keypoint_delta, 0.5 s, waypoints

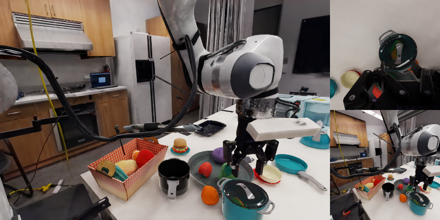R 217 294 390, -1 100 -1, -99 -1 -11, 67. Camera 433, -1 26 96, 100 3 0

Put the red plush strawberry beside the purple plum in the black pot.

R540509686495499507506500494
